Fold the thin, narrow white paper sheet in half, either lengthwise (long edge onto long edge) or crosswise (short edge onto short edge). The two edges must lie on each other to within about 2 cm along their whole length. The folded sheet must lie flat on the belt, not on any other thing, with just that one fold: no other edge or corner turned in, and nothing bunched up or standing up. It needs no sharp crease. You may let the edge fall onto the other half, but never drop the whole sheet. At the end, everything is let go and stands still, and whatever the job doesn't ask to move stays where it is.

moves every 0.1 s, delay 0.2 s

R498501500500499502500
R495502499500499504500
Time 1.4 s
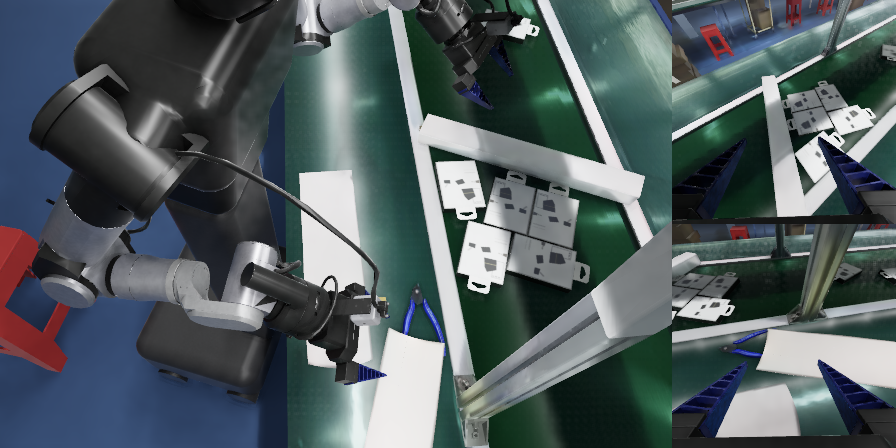C559 R521716314580560491489499401103e402671334 L585685437570559460448505415103e481672478

R490503498500497509484
R486505498500496513484e508499464
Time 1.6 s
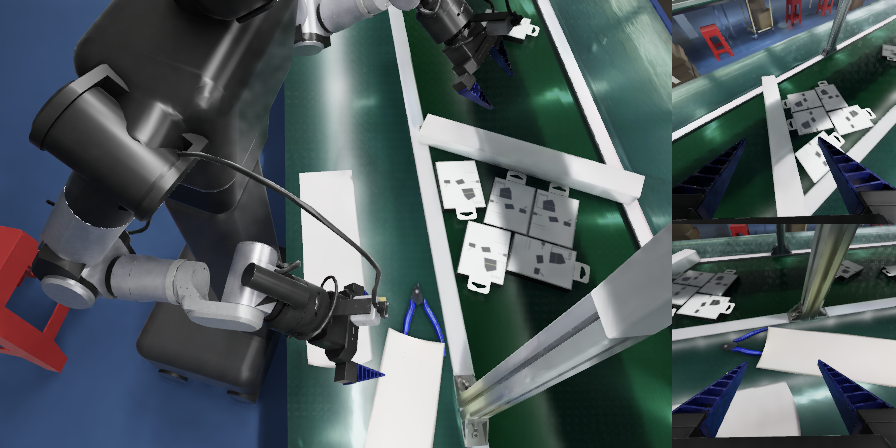C559 R520717315578562492490499401103e403671333 L585685437570559460448505415103e481672478

R486504497500496514478e512500460
R485505498500495515486
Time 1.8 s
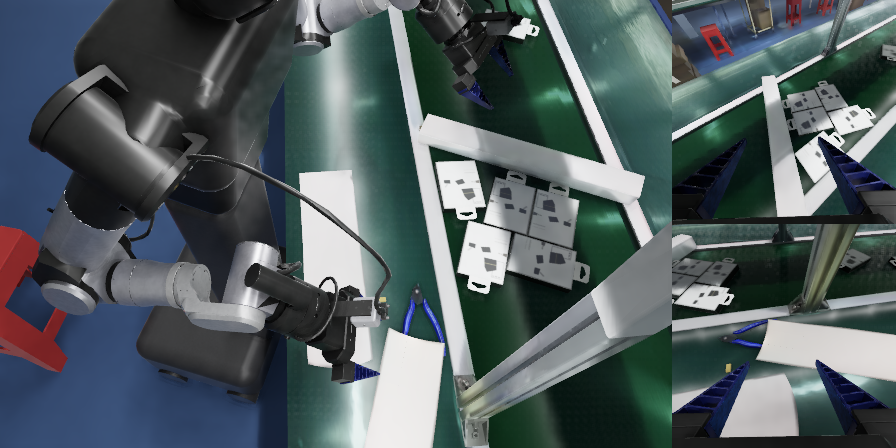C559 R517718314573568494492499400093e404671329 L585685437570559460448505415103e481672478

R485505498500495515480
R485505496499495515487
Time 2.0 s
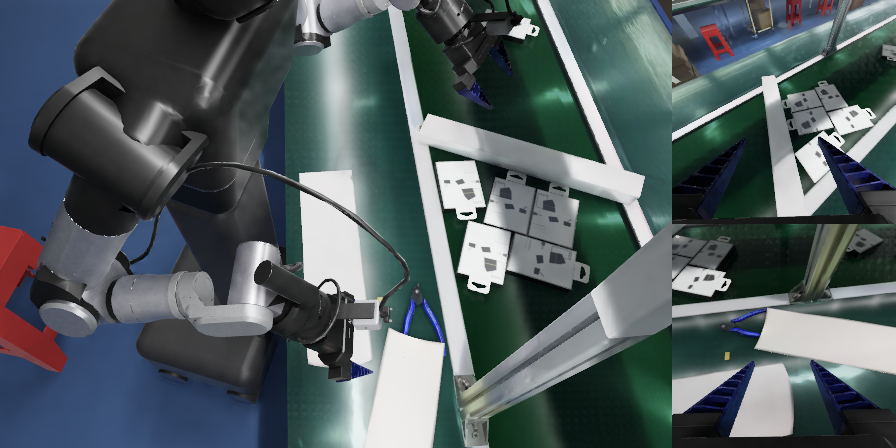C559 R514720314565576496495499400079e406671322 L585685437570559460448505415103e481672478

R492503498500497509493
R493503497500498508486
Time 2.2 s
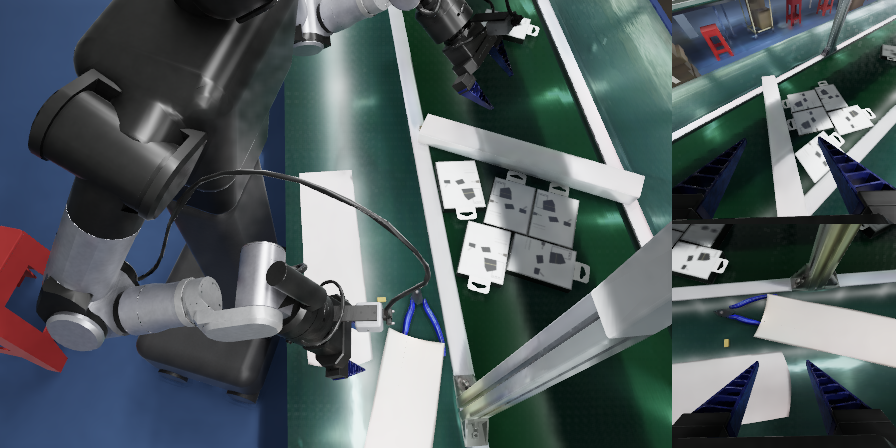C559 R511721314558581498498499400070e409672318 L585685437570559460448505415103e481672478

R489505498500497510486
R491503497500497509492
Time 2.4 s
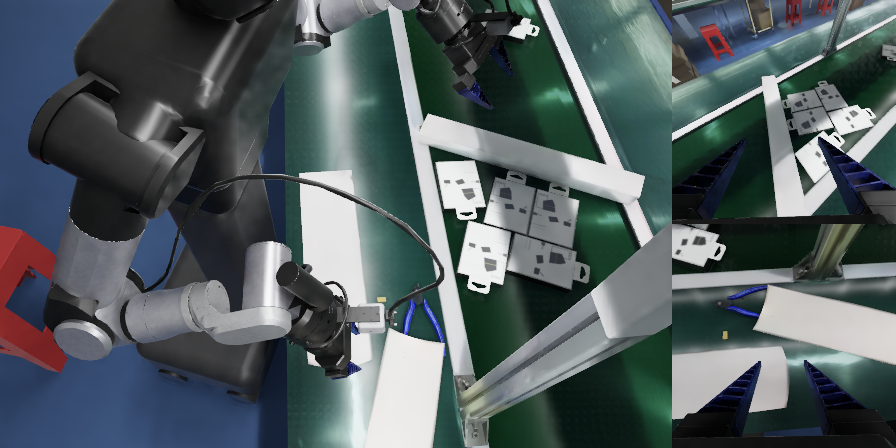C559 R508722314551586500501499400061e413672314 L585685437570559460448505415103e481672478

R495501498500499505500
R496501498500499504487
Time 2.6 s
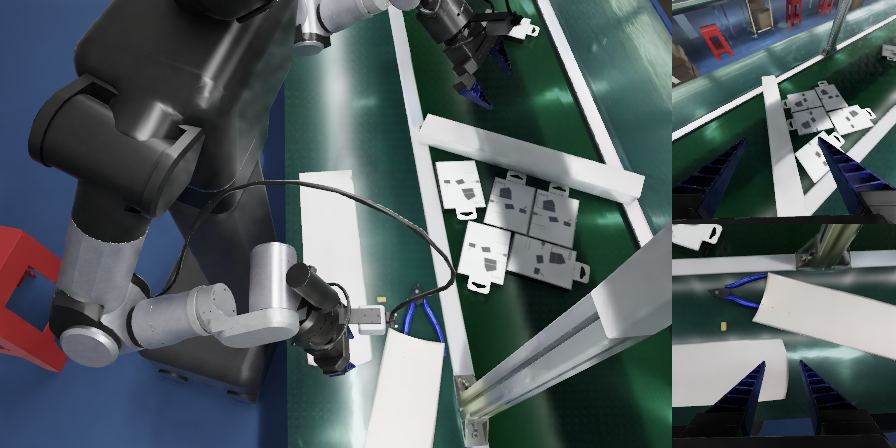C559 R506723313544590501504499400051e415672312 L585685437570559460448505415103e481672478

R495502499500499505487
R495502498499498505493
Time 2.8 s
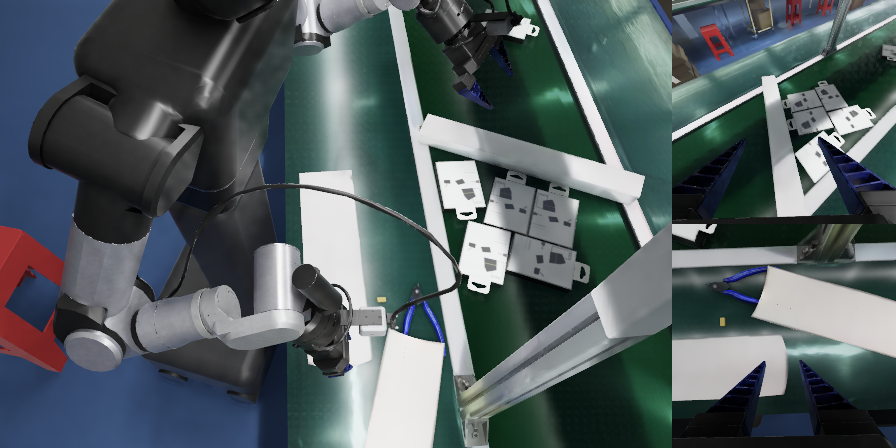C559 R505723313542591501504499400050e417672311 L585685437570559460448505415103e481672478

R495503499500498505500e507494483
R495503499500498505500e507492481
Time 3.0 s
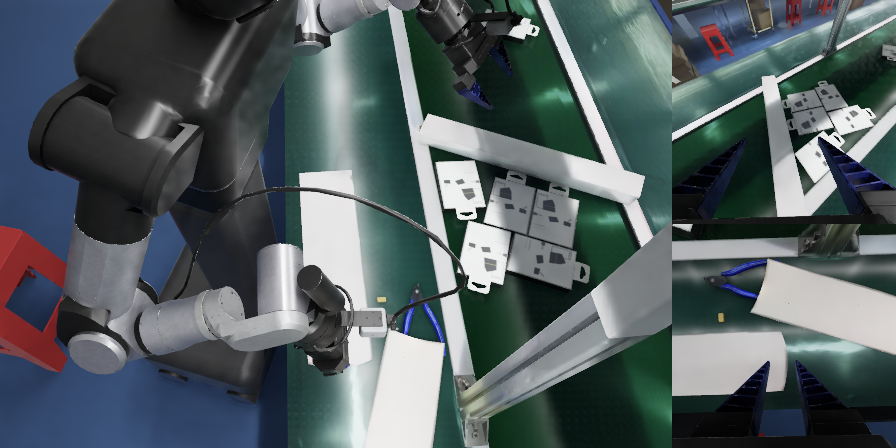C559 R503724313538593502506499400038e419672309 L585685437570559460448505415103e481672478

R495502498499498505500
R497501500500499503500
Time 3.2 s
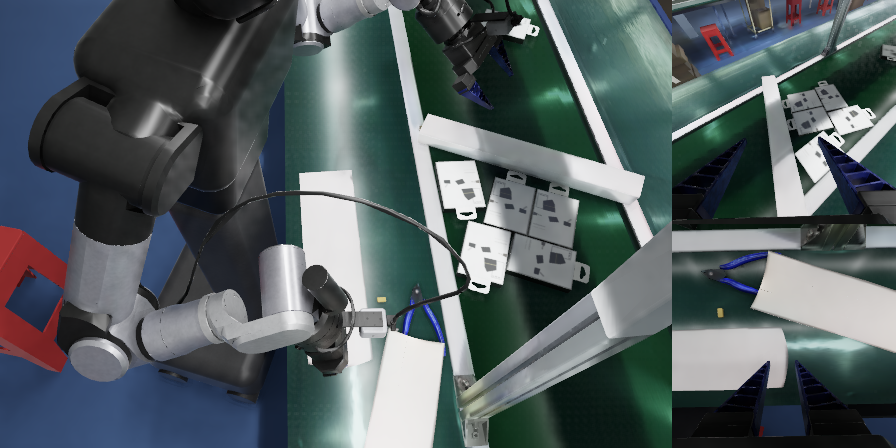C559 R502725313534594502507500400038e420671306 L585685437570559460448505415103e481672478

hold
hold
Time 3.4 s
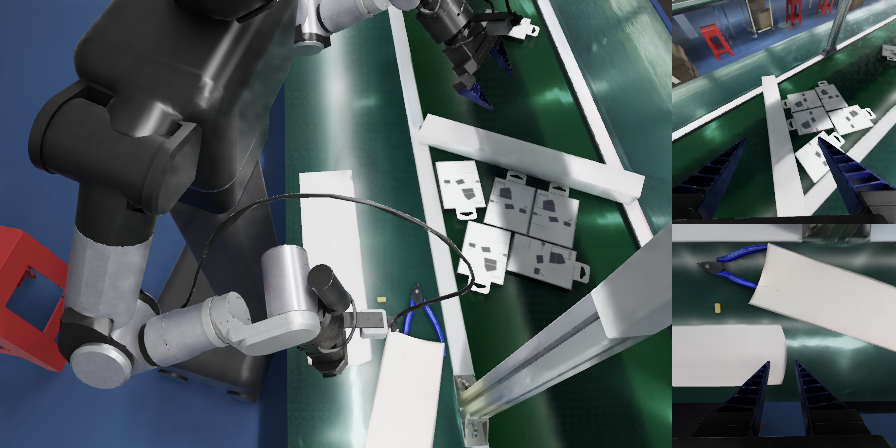C559 R501725313531595502508500400038e421671304 L585685437570559460448505415103e481672478

hold
hold
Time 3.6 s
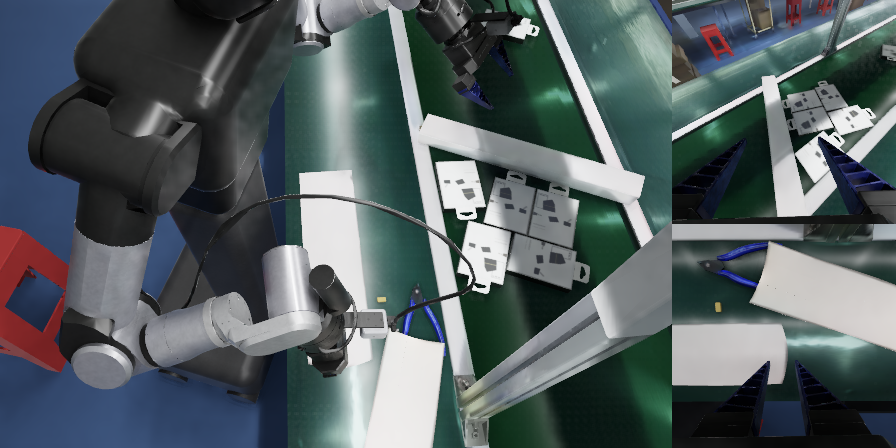C559 R501725313531595503508500400038e422671304 L585685437570559460448505415103e481672478

R499507500499500507500
R497514500499500514500
R498518502499500517500
R498518502499500517500e540494484
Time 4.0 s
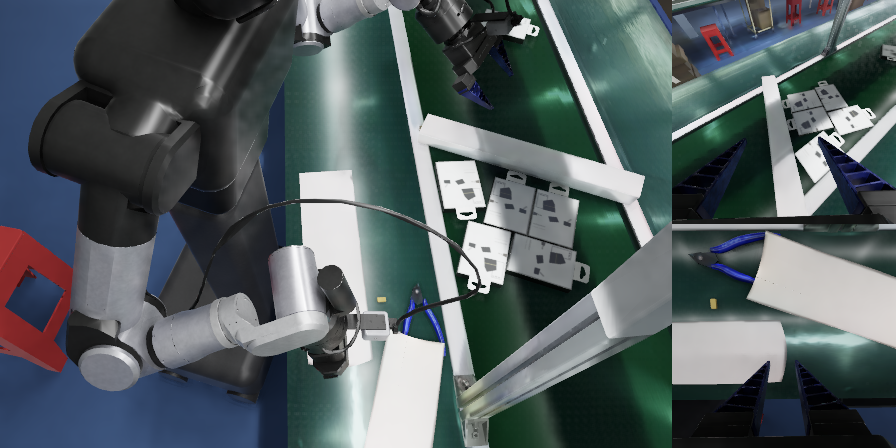C559 R500727312524597502508500400038e426671303 L585685437570559460448505415103e481672478

R499512502499500511500e528489480
R499509498498499506500
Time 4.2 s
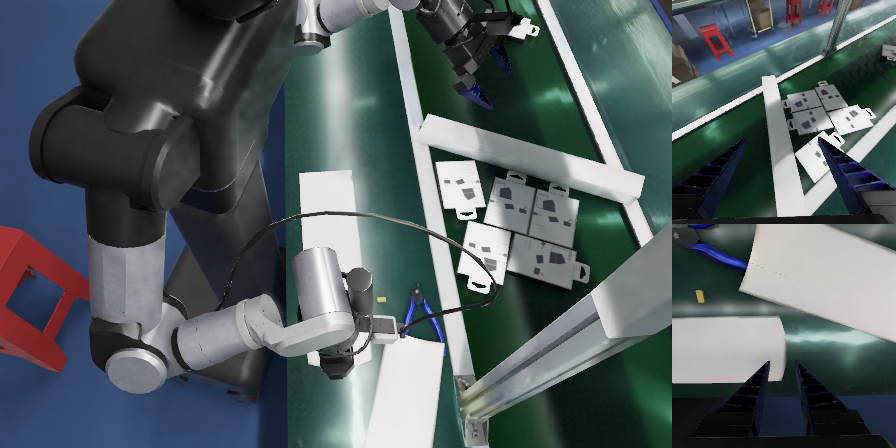C559 R500731313512599501507500400038e434671302 L585685437570559460448505415103e481672478

R499510501500499505500
R500509501500500504500e511493490
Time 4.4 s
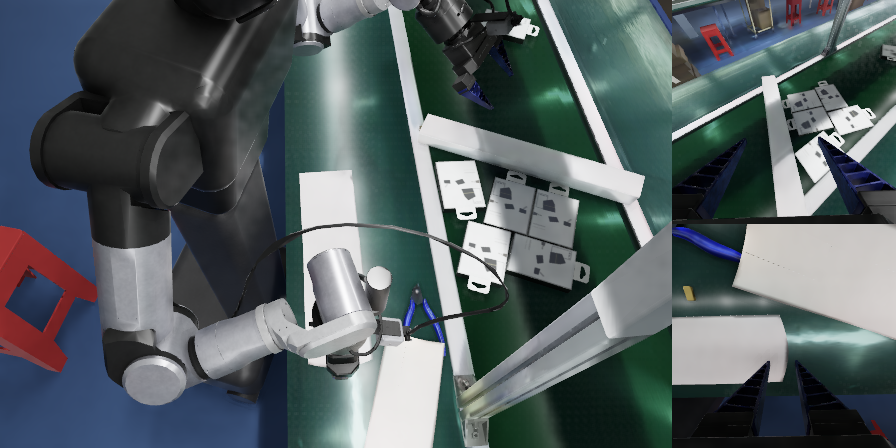C559 R500733313505600500507500400038e439670298 L585685437570559460448505415103e481672478

R499507501500500503500e510489486
R499506499
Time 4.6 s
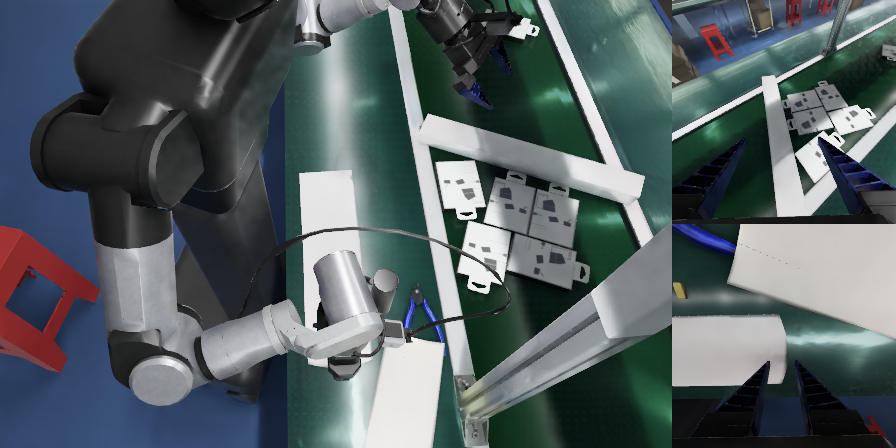C559 R499735313502600500507500400038e441669297 L585685437570559460448505415103e481672478

R500506500
R500505500
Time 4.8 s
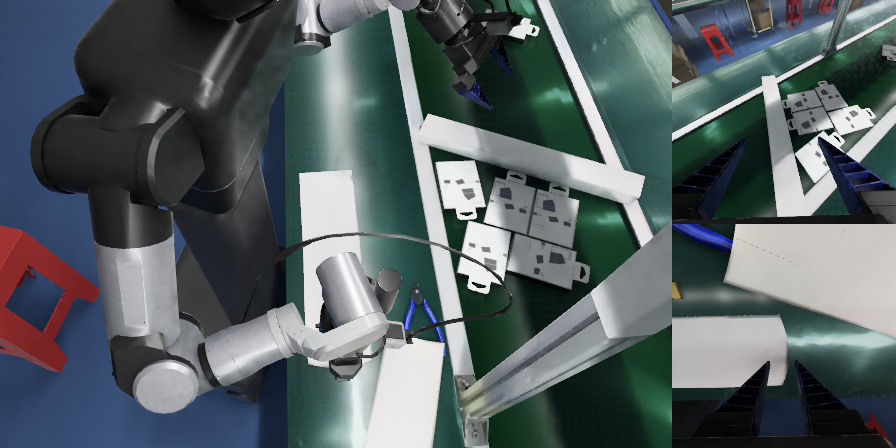C559 R499736313500600500507500400038e442667295 L585685437570559460448505415103e481672478

R500505501e504490488
R500505502e505488486
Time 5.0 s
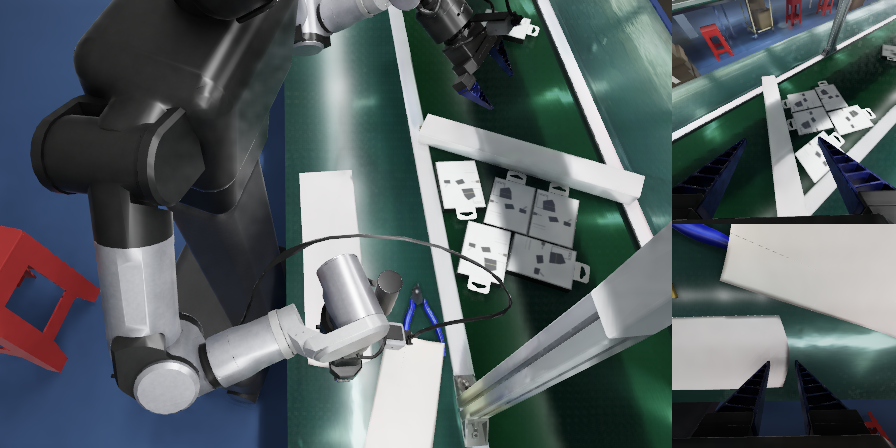C559 R499737313500600500507500400038e443666294 L585685437570559460448505415103e481672478

R499503499499499500462
R499502499500500500462
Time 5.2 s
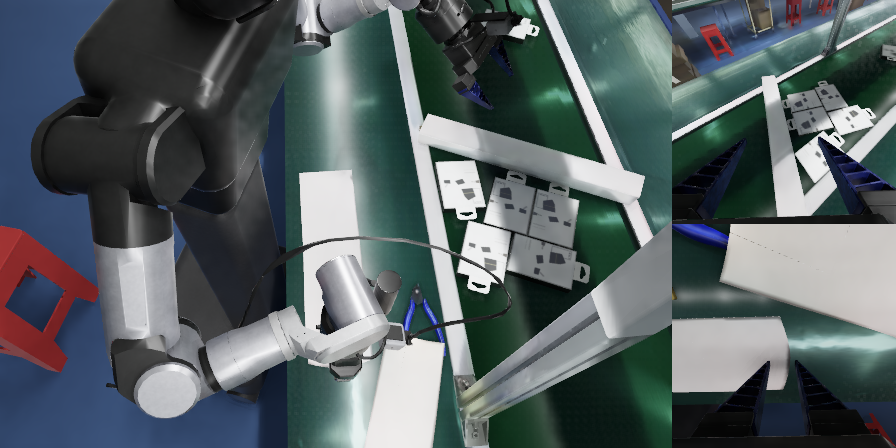C559 R499738313500600500507500400038e443665292 L585685437570559460448505415103e481672478

R499502495499500500476
R498503497499500501493
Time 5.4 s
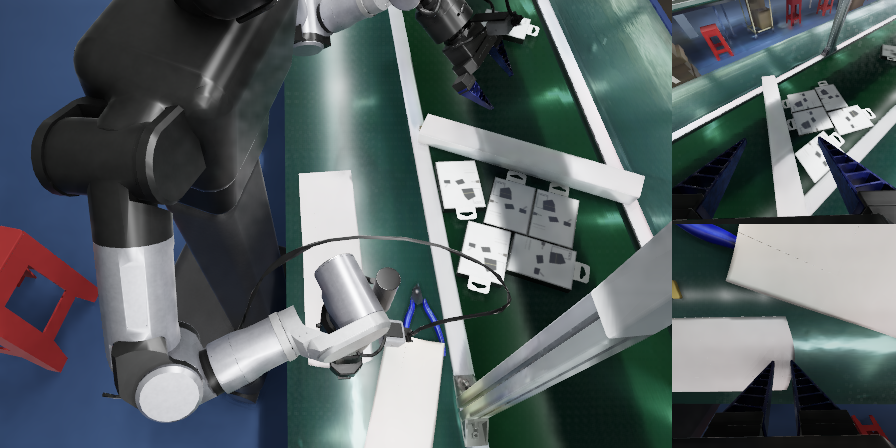C559 R499738314500600501508501400025e444664291 L585685437570559460448505415103e481672478

R498502498499500501493
R498502498499500501493
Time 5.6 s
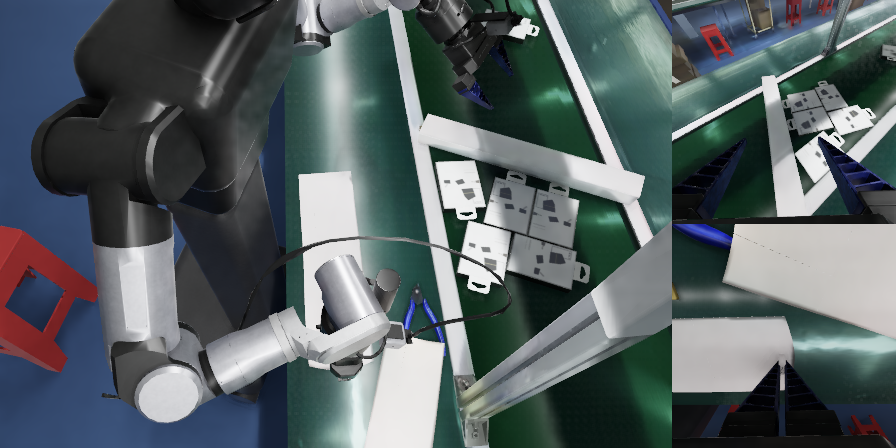C559 R500738313501600501508501400008e444664291 L585685437570559460448505415103e481672478

R498502498
R498502498
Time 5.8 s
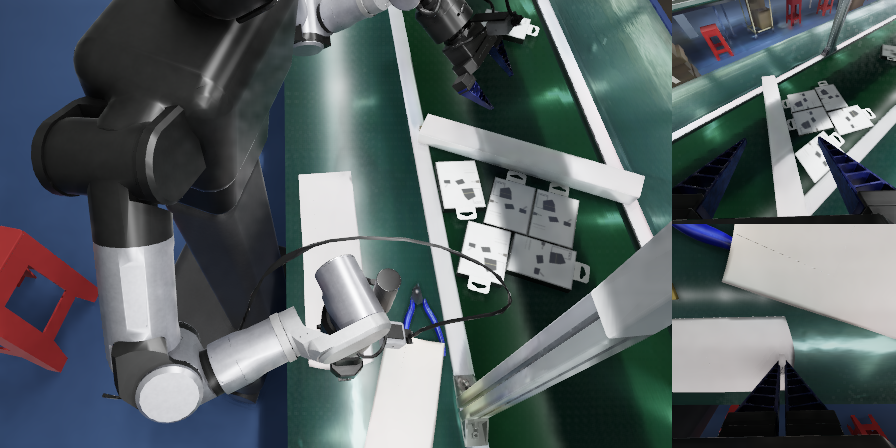C559 R500738313500600501508501400008e444664291 L585685437570559460448505415103e481672478

R498502498
R498502498
R498502498
R498502498
R498502498
R498502498
R498502498
R498502498
R498502498
R498502498
R498502498
R498495499
R498488501501500501493
R500471506503500500493
R501457510504500500493e510479481
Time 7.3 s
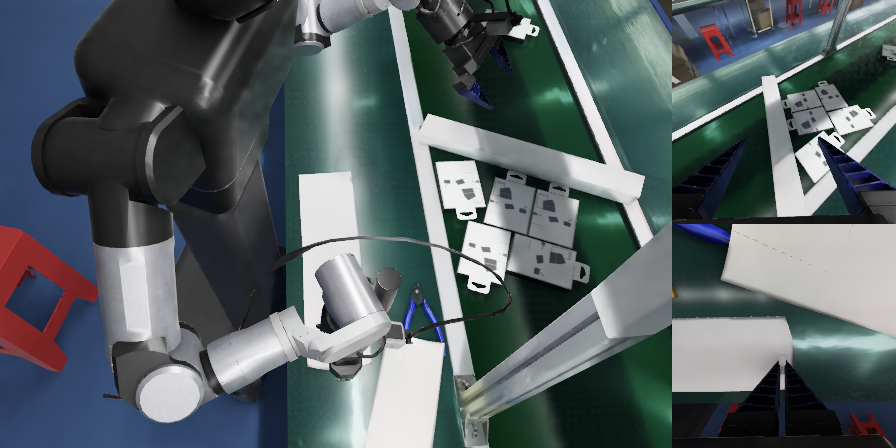C559 R499737313499600501508501400008e444663291 L585685437570559460448505415103e481672478

R502449517505500499493e515475479
R501447520505499499493
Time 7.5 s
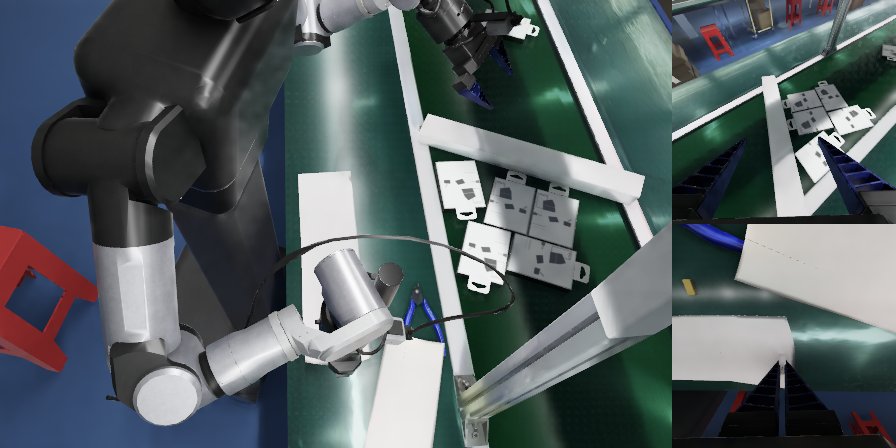C559 R498730315498600504507504400008e445661289 L585685437570559460448505415103e481672478

R500449527506499499493
R501451531506499499493e524479490
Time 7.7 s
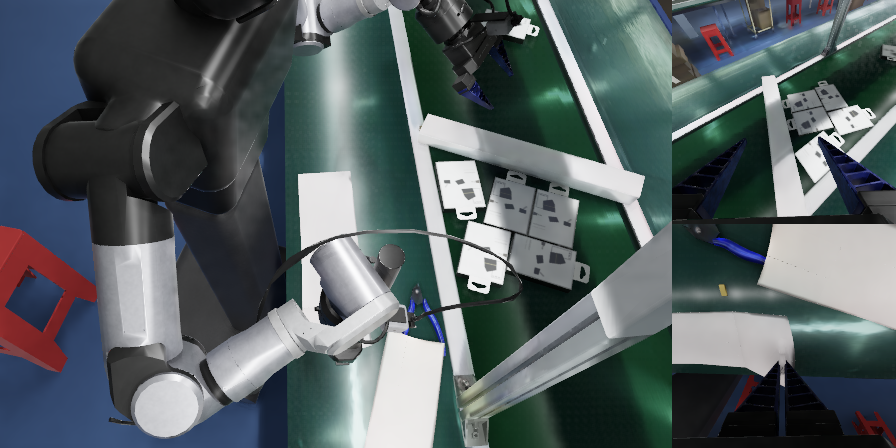C559 R498720319498600507507508400008e448657285 L585685437570559460448505415103e481672478

R500455536506499499493e529475490
R500459539506499499493
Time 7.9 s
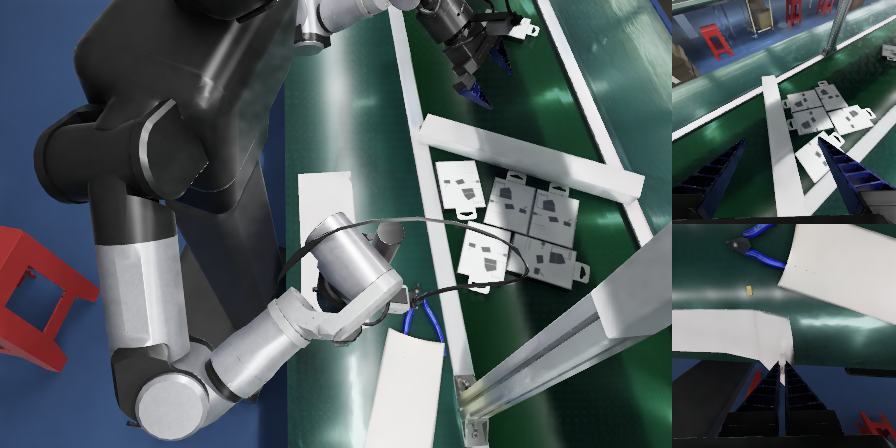C559 R498709325498599512506512401008e452654284 L585685437570559460448505415103e481672478

R499463544506498500493
R498466547506498500493e536486508
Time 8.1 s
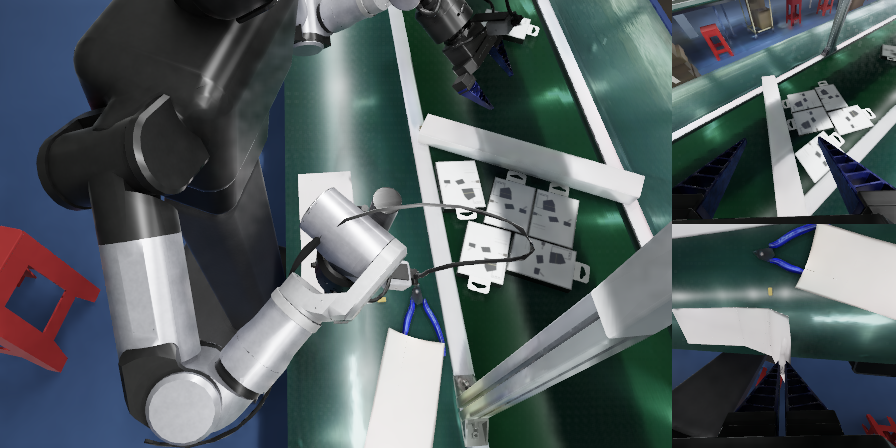C559 R498700333498599517506517402008e458649282 L585685437570559460448505415103e481672478

R497472551506498499493
R497477553507499499493
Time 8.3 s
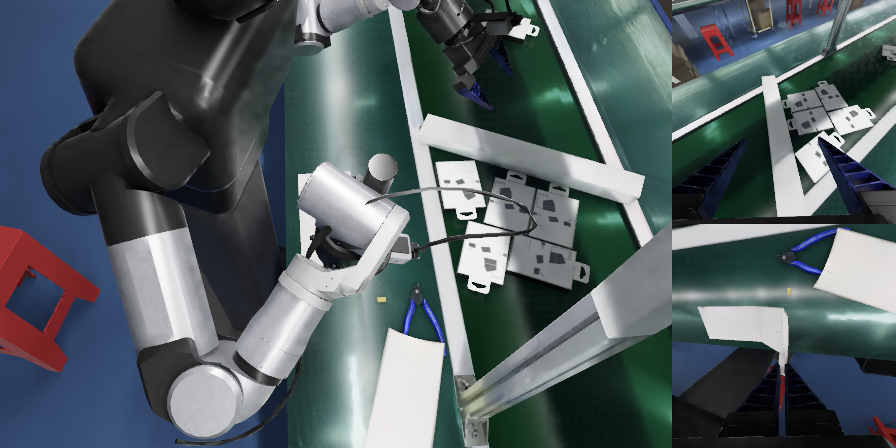C559 R497693342497598521506521402008e465647284 L585685437570559460448505415103e481672478

R496484556507499500493e534493521
R496491558506499500493e534490522
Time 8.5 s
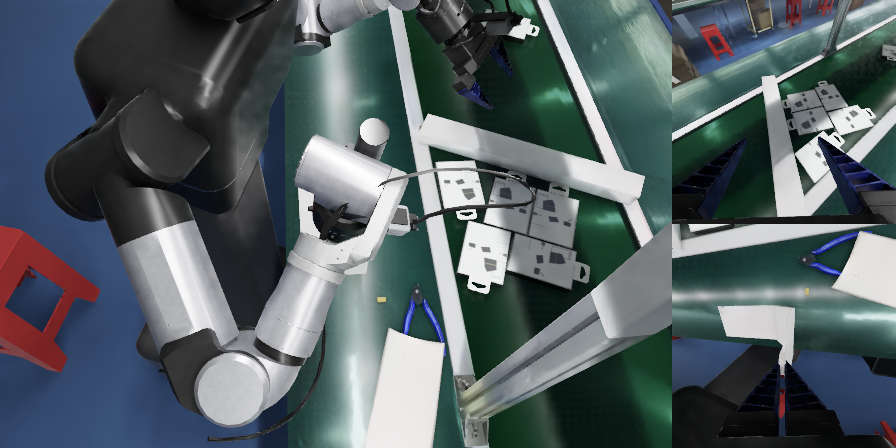C559 R497687352498597526506526404008e472646287 L585685437570559460448505415103e481672478

R495501557506498500493
R495507557507498500493
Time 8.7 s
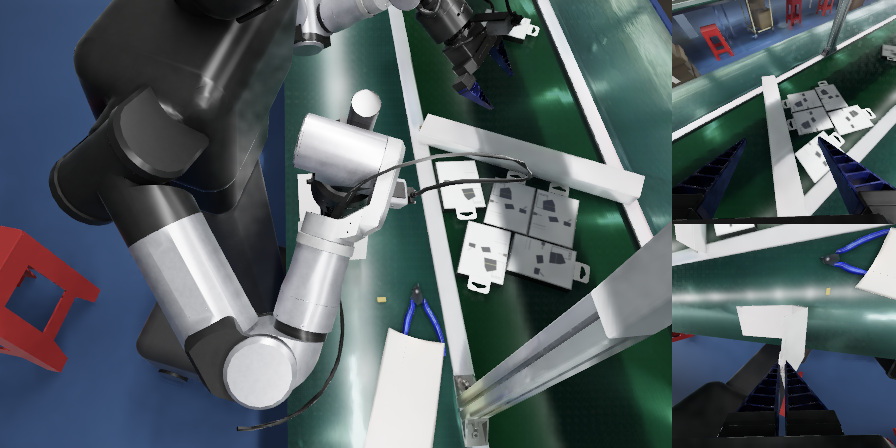C559 R496684364498595531505531405008e479645291 L585685437570559460448505415103e481672478

R494516555506499501493e517506527
R494521554506499501493e514506525
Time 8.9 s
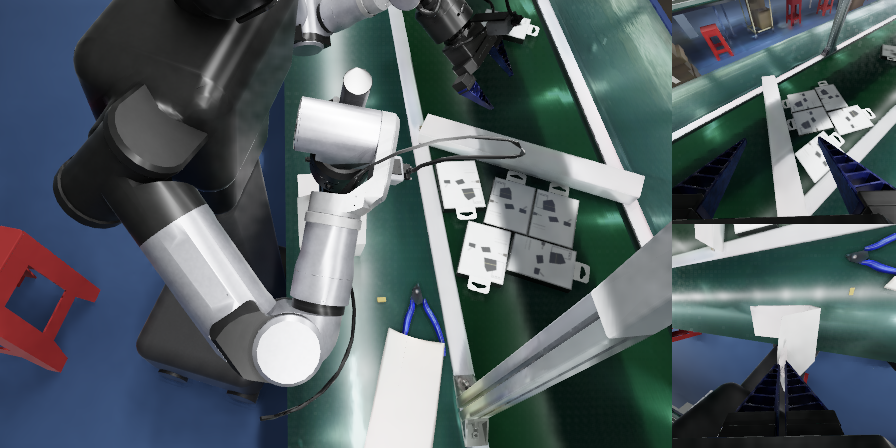C559 R496685376498594535506535407008e484645297 L585685437570559460448505415103e481672478

R494529549506499501493
R494533548506499501493
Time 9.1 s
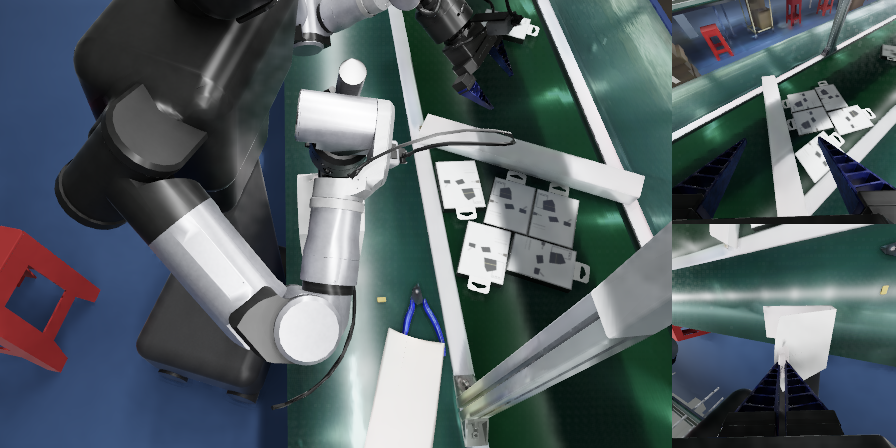C559 R495688387498592540506540408008e487648303 L585685437570559460448505415103e481672478

R493539543506499502493
R493542541506500502493
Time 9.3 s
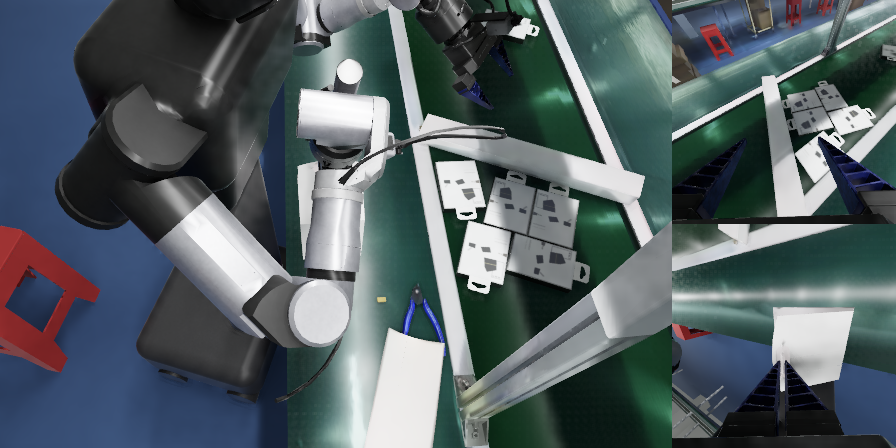C559 R495692395498590543507543410008e488650307 L585685437570559460448505415103e481672478

R494547536505500502493
R494548534504499501493
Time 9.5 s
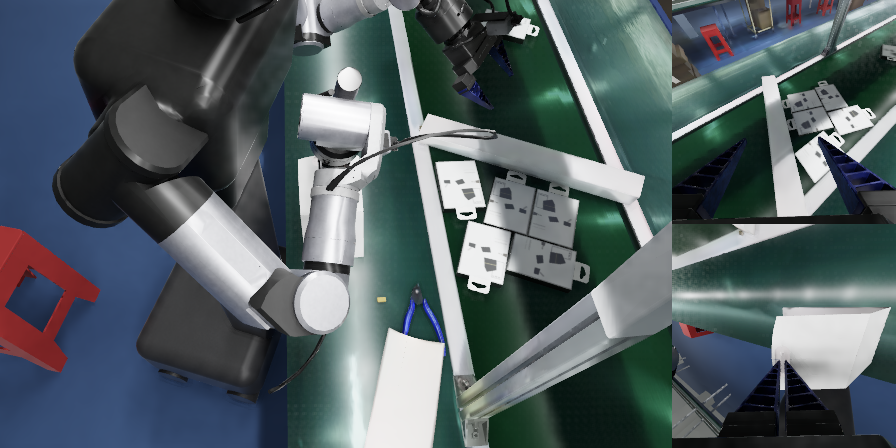C559 R494702407497588548507548413008e486656313 L585685437570559460448505415103e481672478

R495549525
R495547520
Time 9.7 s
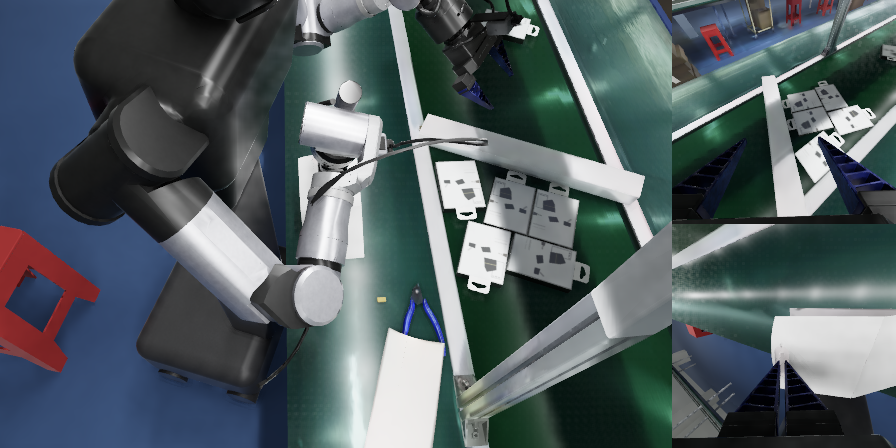C559 R493709413496586551507551414008e484660316 L585685437570559460448505415103e481672478

R497540513
R497532509
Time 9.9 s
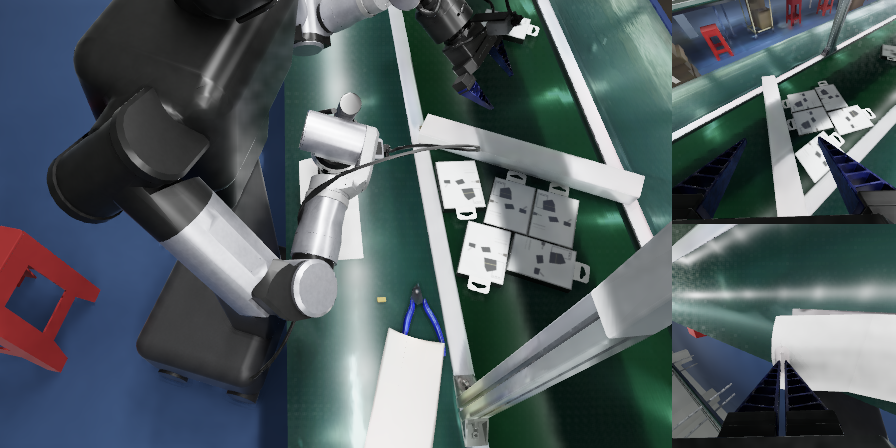C559 R492721419496585552507552415008e481664321 L585685437570559460448505415103e481672478

R498521506
R498514504
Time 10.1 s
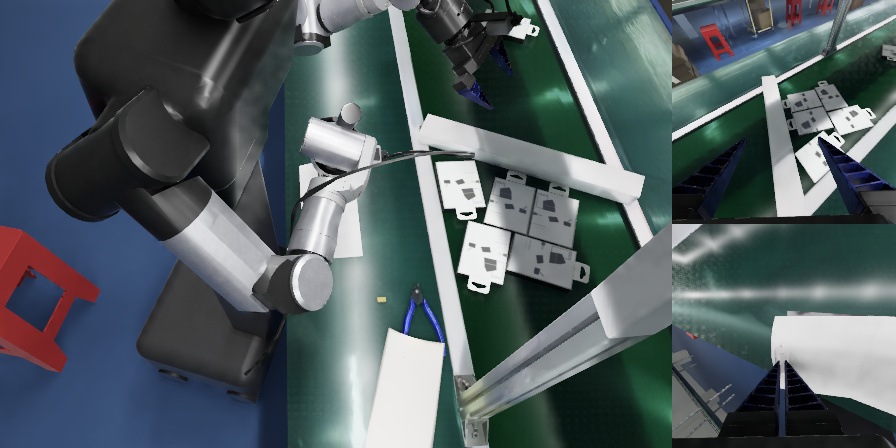C559 R492728422496585552507552415008e480667323 L585685437570559460448505415103e481672478

R498507502
R498503501
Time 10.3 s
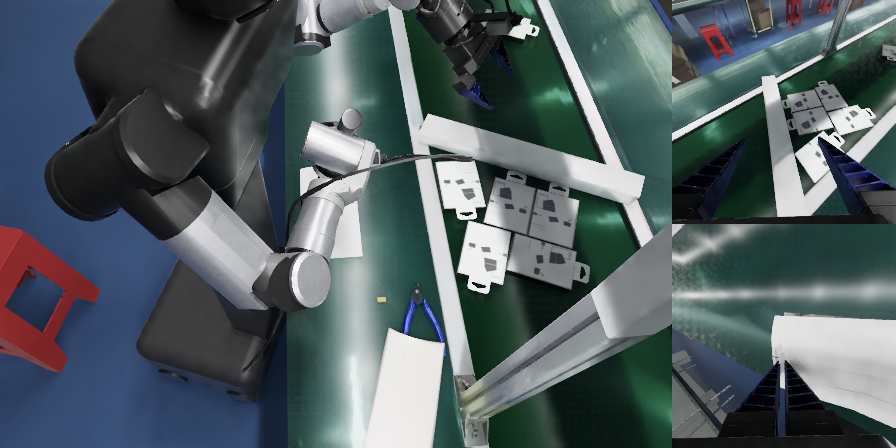C559 R492732422496585552506552415008e479667325 L585685437570559460448505415103e481672478

R498501501
R498501501
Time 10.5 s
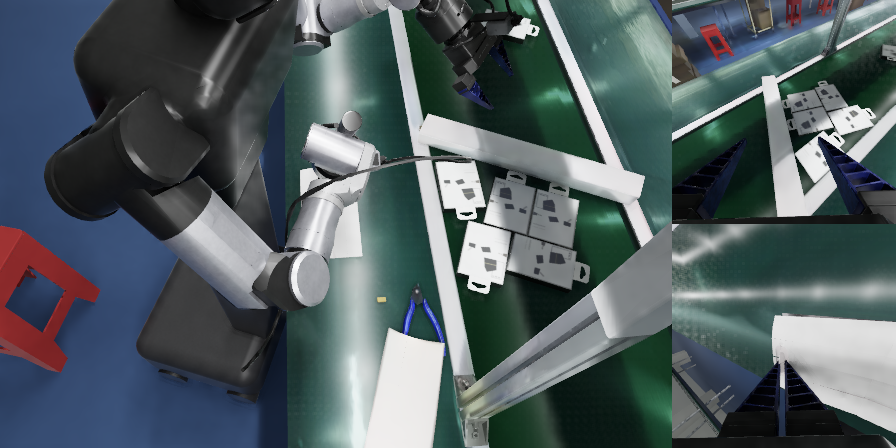C559 R492733423496585552506552415008e478668325 L585685437570559460448505415103e481672478

R498501501
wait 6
R500500500501500500514
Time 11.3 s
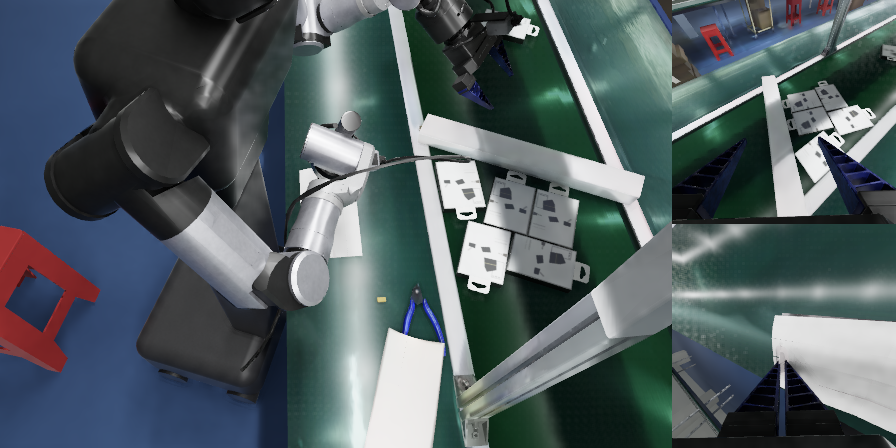C559 R492733423496585552507552415008e478668325 L585685437570559460448505415103e481672478

R500500500501500500514
R501500499500501500511
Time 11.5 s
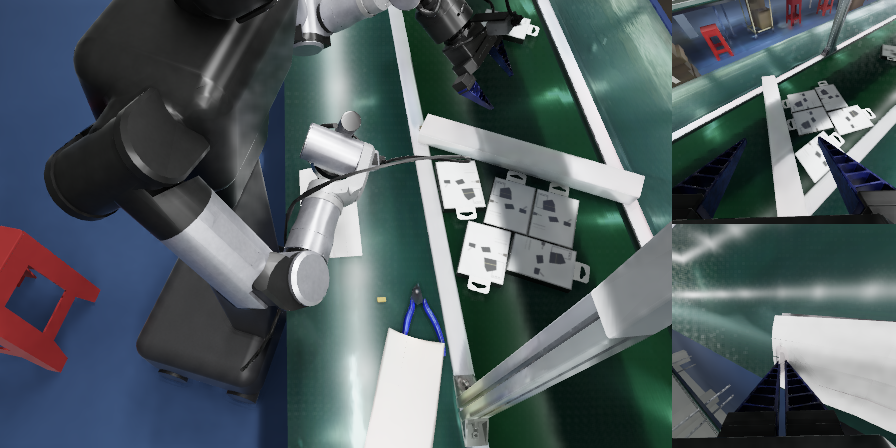C559 R491733423496585552507552415009e478668325 L585685437570559460448505415103e481672478

R502499499
hold
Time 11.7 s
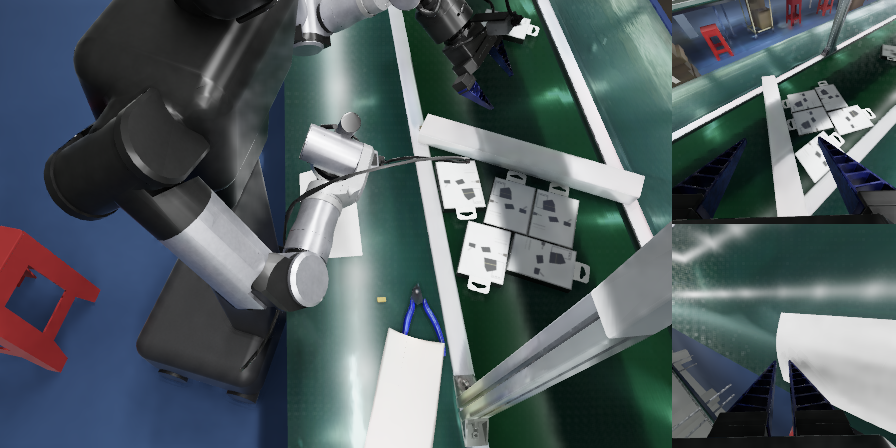C559 R491733423496585552506553415020e478668325 L585685437570559460448505415103e481672478

hold
hold
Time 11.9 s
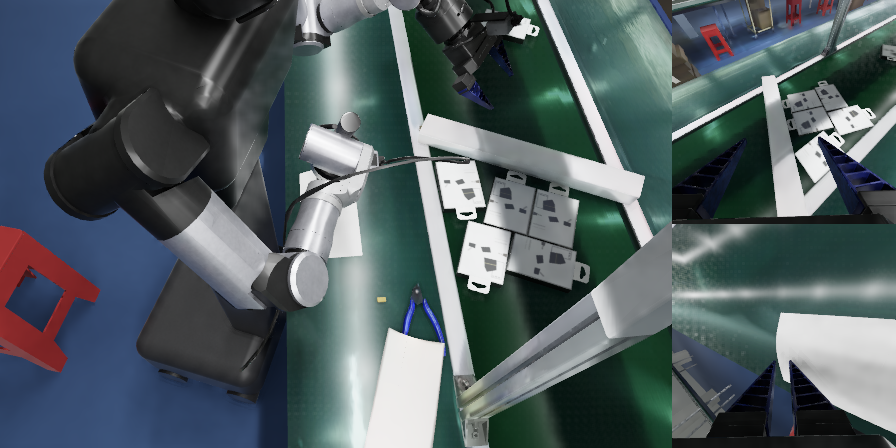C559 R491733423496585552506553415021e478668325 L585685437570559460448505415103e481672478

R502494498500500500507
R503489495500500500507
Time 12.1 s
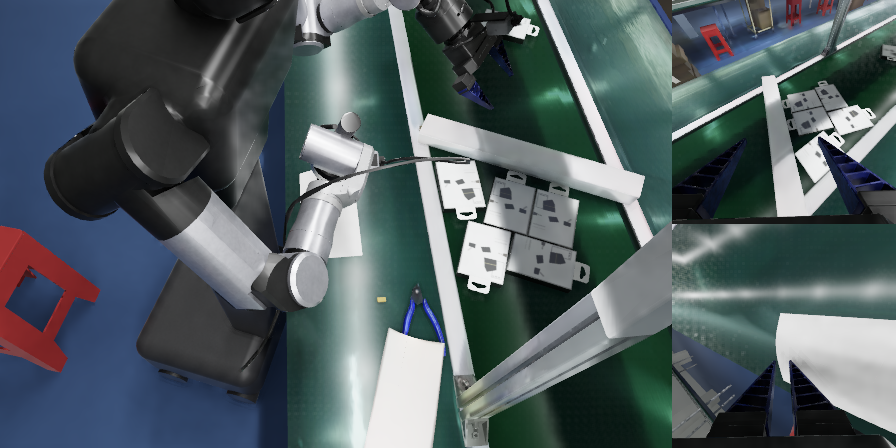C559 R491733423496585552506553415021e478668325 L585685437570559460448505415103e481672478

R507476489500500500508
R510467484499500500505
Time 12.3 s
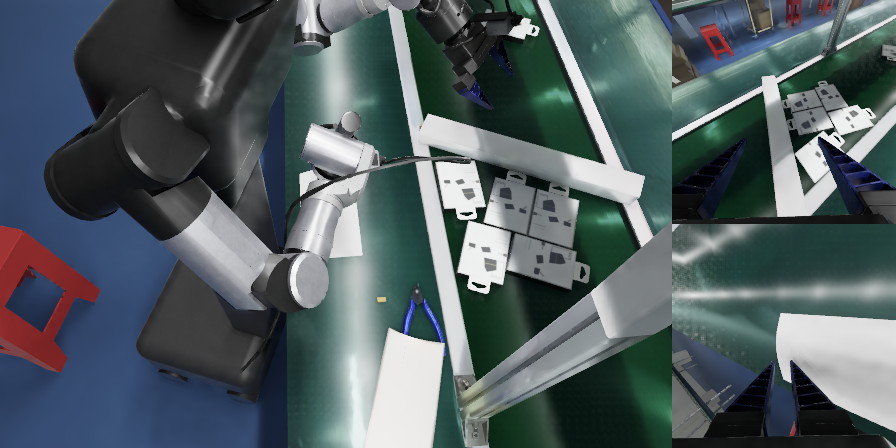C559 R492732422496585552506552415025e478668324 L585685437570559460448505415103e481672478

R517465478497500499509
R520468474496500499507
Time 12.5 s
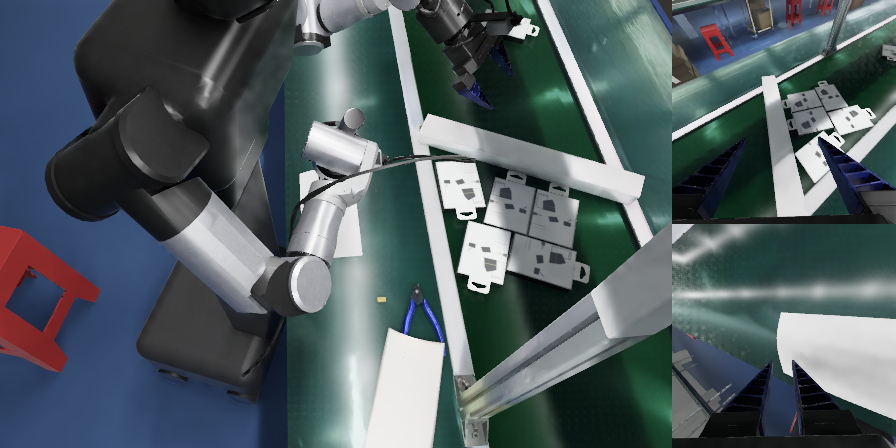C559 R493727419495585552506552415030e480666322 L585685437570559460448505415103e481672478

R524471470495500499511
R525472469494500499508
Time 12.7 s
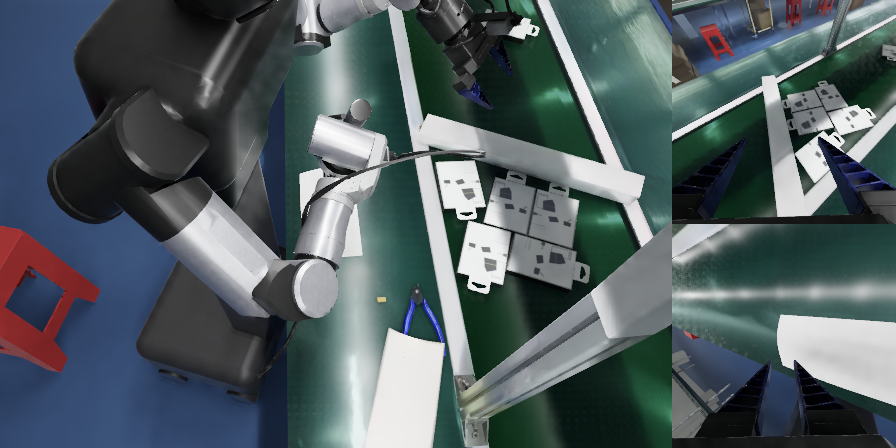C559 R496720414495587550506550413036e483662319 L585685437570559460448505415103e481672478

R525473469494500498511
R525473470494500498508
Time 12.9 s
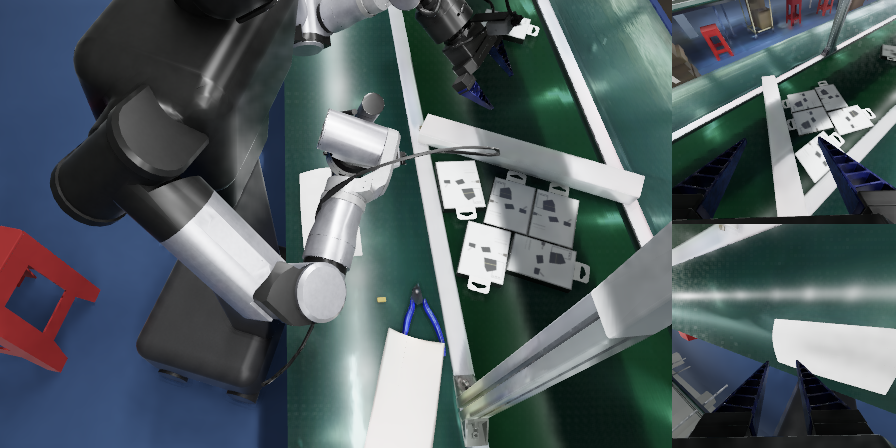C559 R501714408495589546506546412042e486658316 L585685437570559460448505415103e481672478

R515484482496500499500
R506495495
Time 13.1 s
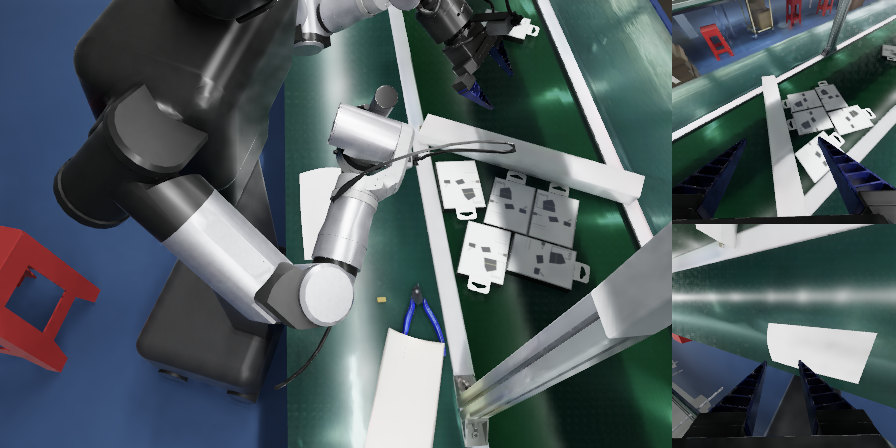C559 R505709402496591542507542410049e489654314 L585685437570559460448505415103e481672478

hold
hold
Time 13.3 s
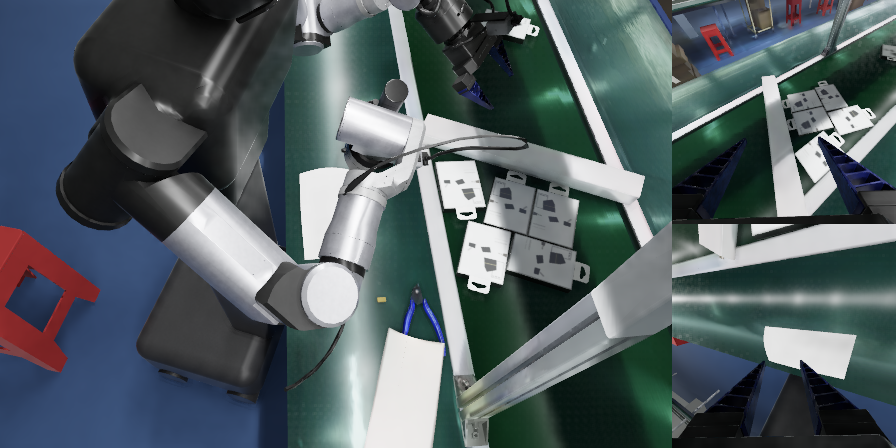C559 R508706399497592540507540409052e490651312 L585685437570559460448505415103e481672478

hold
hold
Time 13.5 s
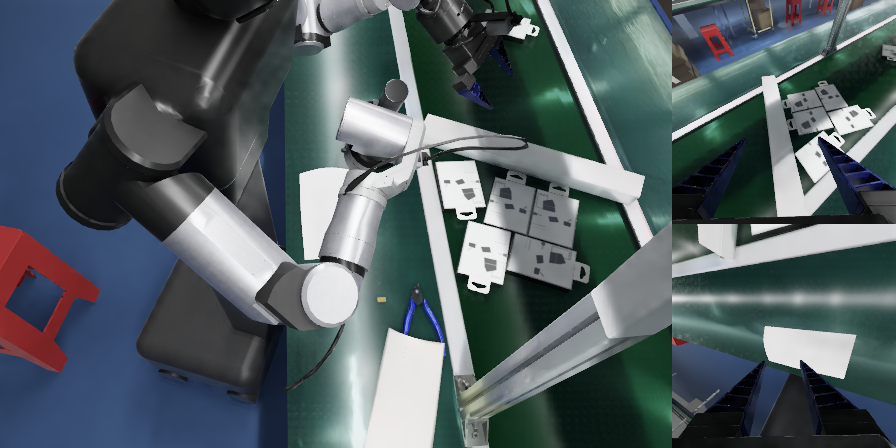C559 R508706399497592540507540409052e490651312 L585685437570559460448505415103e481672478

hold
hold
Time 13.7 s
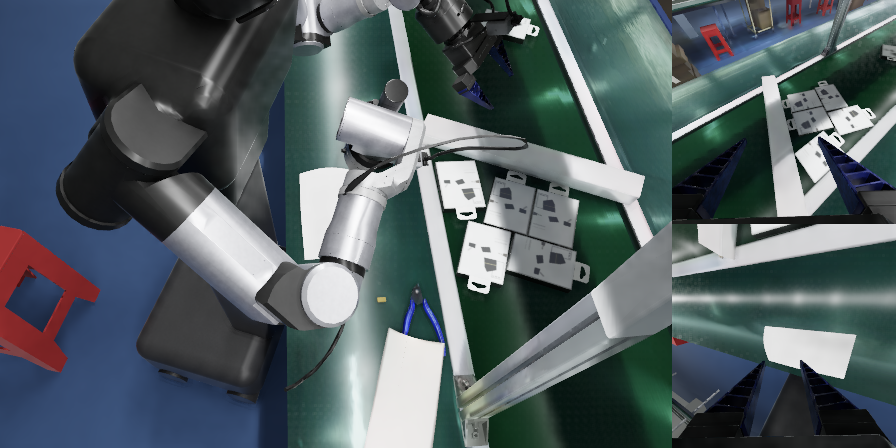C559 R508706399497592540507540409052e490651312 L585685437570559460448505415103e481672478

hold
hold
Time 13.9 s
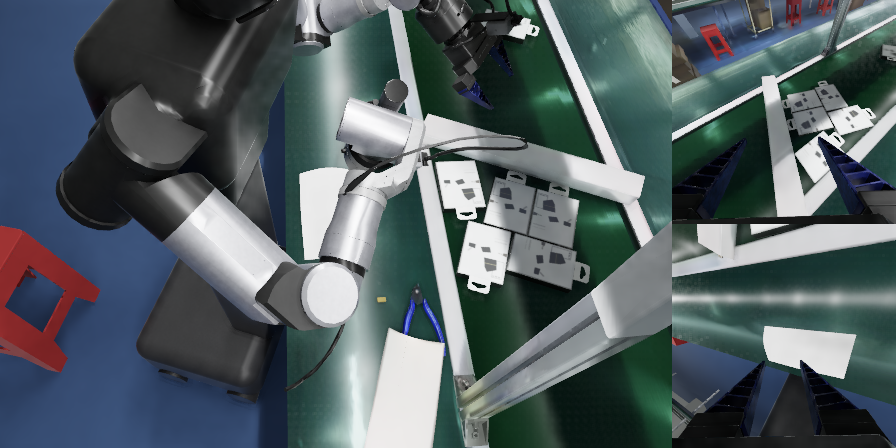C559 R508706399497592540507540409052e490651312 L585685437570559460448505415103e481672478

hold
hold
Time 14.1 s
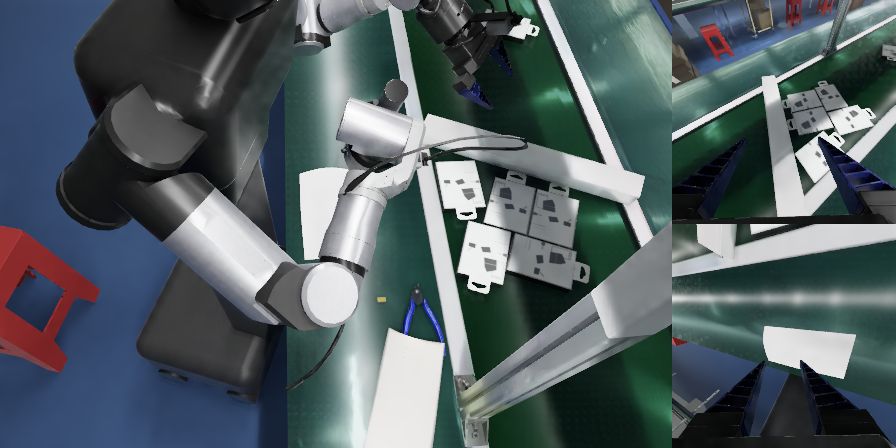C559 R508706399497592540507540409052e490651312 L585685437570559460448505415103e481672478

hold
hold
